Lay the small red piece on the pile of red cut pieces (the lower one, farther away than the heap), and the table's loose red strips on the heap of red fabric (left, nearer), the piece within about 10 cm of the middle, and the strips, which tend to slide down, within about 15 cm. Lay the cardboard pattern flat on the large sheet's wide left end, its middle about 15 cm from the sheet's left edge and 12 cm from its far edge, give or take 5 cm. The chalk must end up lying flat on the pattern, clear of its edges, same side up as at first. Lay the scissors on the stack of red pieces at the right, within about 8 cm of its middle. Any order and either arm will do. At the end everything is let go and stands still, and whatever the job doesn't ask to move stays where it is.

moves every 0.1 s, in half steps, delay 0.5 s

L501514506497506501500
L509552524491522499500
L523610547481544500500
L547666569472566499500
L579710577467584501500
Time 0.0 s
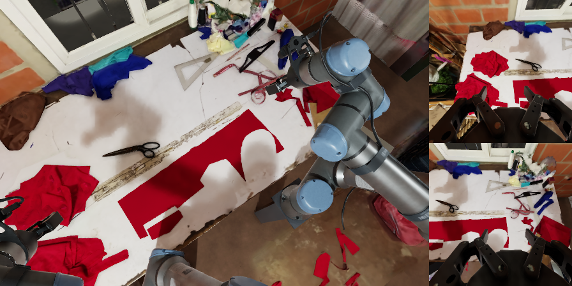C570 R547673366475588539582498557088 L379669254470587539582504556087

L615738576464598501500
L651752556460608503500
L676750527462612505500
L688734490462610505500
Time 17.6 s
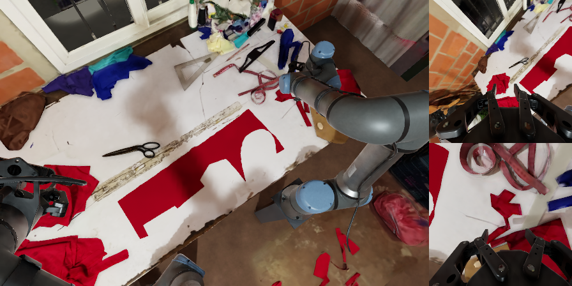C570 R599766412500600500540500592071 L405623272466581548588545487044

R495514497
R497514498500502500500
R497516498
R497514498
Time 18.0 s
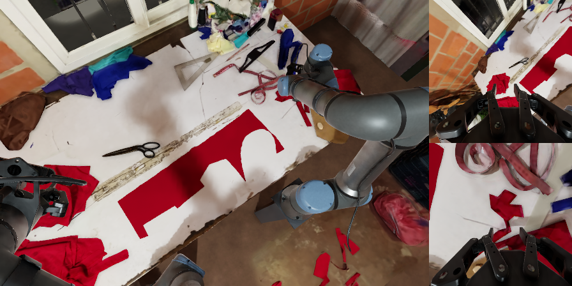C570 R599770412500600500540500592065 L405623272466581548588545487044

R497512498
R497510498
R497510498
R497510498
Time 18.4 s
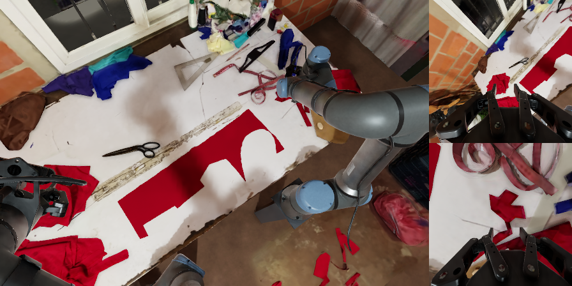C570 R598772412500600500541500591065 L405623272466581548588545487044

R498510499
R498508499
R499508497
R499508497
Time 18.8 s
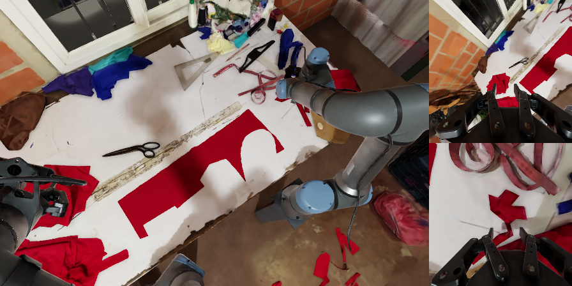C570 R598774411500600500541500591065 L405623272466581548588545487044

R499508497
R498508499
R498506499
R498506499
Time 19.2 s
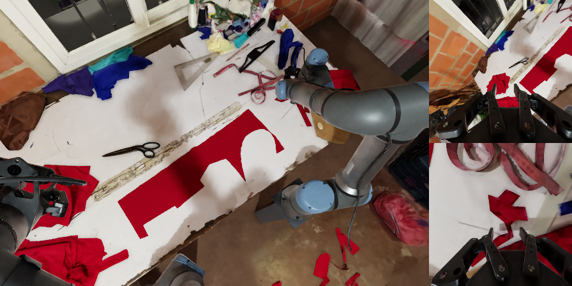C570 R598775412500600500541500591065 L405623272466581548588545487044

R498504499
R498506499
R499506497
R499508497
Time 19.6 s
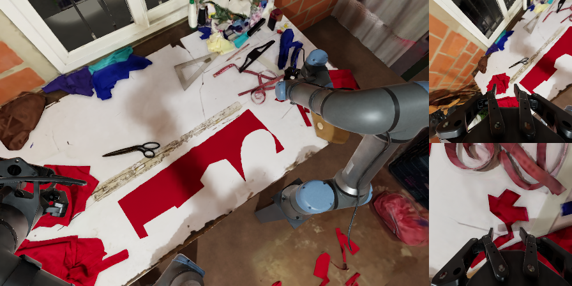C570 R598776411500600500541500591065 L405623272466581548588545487044

R499506497
R498506499
hold
hold
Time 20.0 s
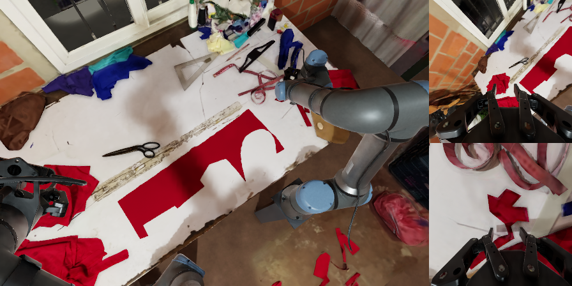C570 R598777412500600500541500591065 L405623272466581548588545487044

hold
hold
R499500497500500500460
R501500498500500500460
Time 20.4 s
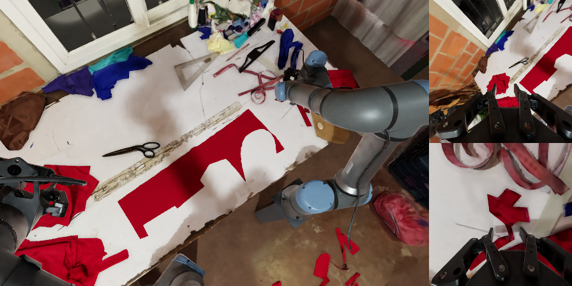C570 R598777412500600500541500591065 L405623272466581548588545487044

R500500500500500500460
R499498502500500500460
R499498502500500500460
R500498500500500500460
R500498500500500500460
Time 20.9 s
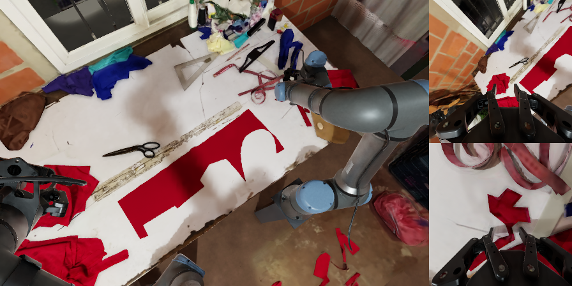C570 R598778411500600500541500591048 L405623272466581548588545487044

hold
hold
hold
hold
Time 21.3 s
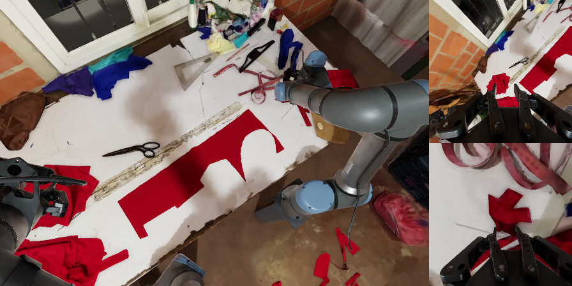C570 R598778411500600500541500591046 L405623272466581548588545487044

R500490500
R500480500
R500472500
R500472500
R500484500
R499494502
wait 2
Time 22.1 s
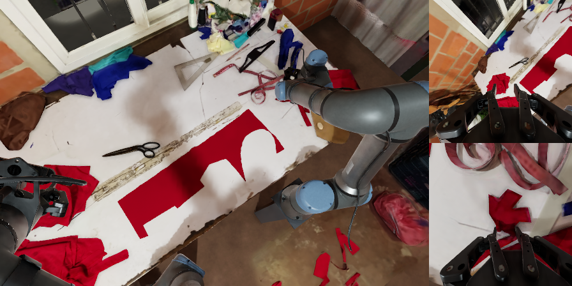C570 R598775411500600500541500591046 L405623272466581548588545487044

hold
hold
hold
hold
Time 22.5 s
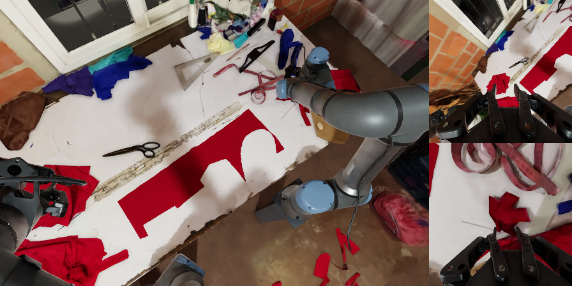C570 R598772411500600500541500591046 L405623272466581548588545487044

R482488498501498503490
R430452492505490510490
R358402475508478521490
R291358446510466532490
R253326405510456541490
R336380424505468529490
R338372393504464531490
R332356351501458536490
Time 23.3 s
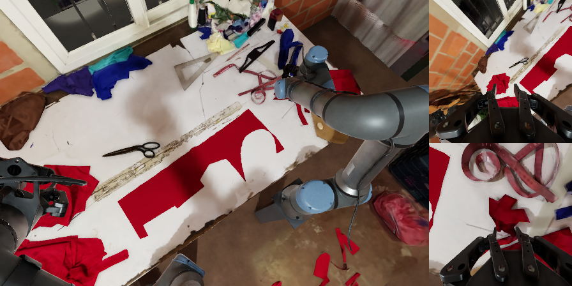C570 R586765410494600502536500593046 L405623272466581548588545487044

R350372367503464533490
R382384353500464531490
R399384333497462531490
R388354282495450539490
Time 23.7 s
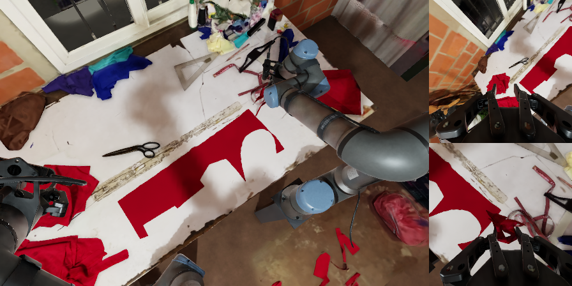C570 R552741396474596503515501599046 L405623272466581548588545487044

R433392324495460530490
R466434387496474518490
R489472449499488509490
R498496487
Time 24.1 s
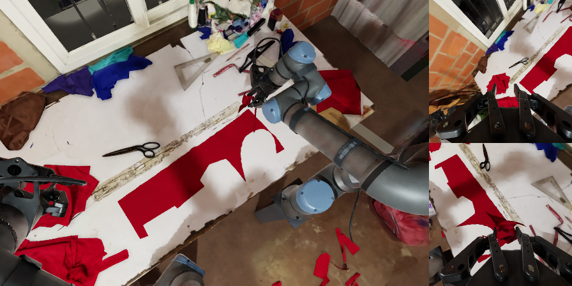C570 R524715366452588493487501599046 L405623272466581548588545487044

hold
hold
hold
hold
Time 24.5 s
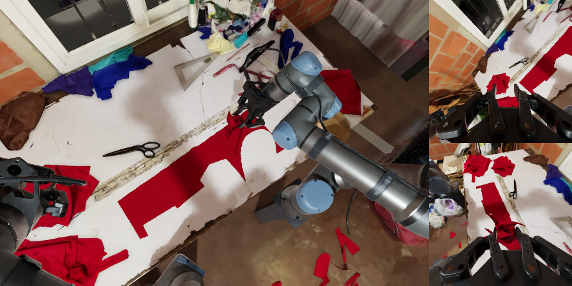C570 R515700342443580481469500595046 L405623272466581548588545487044

hold
R492498502
R464490508
R419480516500494500490
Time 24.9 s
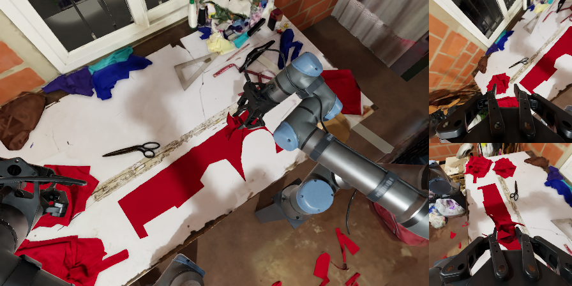C570 R515700342442579481469500595046 L405623272466581548588545487044

R368470519501490503490
R323470515501486503490
R282474501501486506490
R246486481501484506490
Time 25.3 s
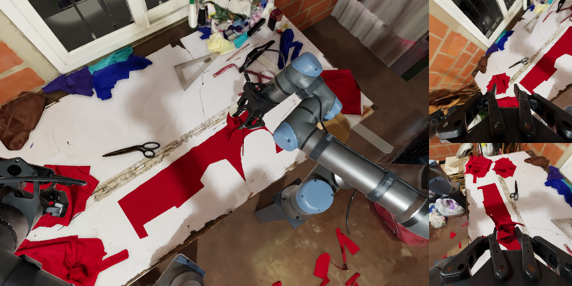C570 R513700343443580481469500595046 L405623272466581548588545487044

R216502449500484507490
R198520414497482508490
R304518432497488505490
R306532407497488505490
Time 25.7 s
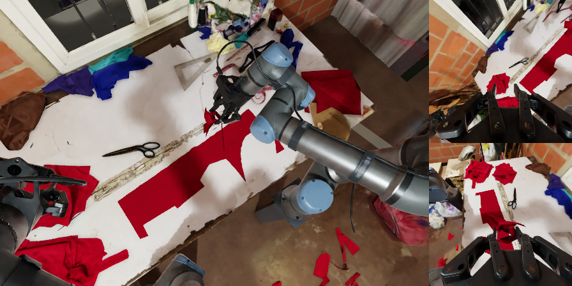C570 R484695345443579477461499592046 L405623272466581548588545487044

R283550368497486505490
R307546378497488505490
R328558360495488504490
R325572327494488506490
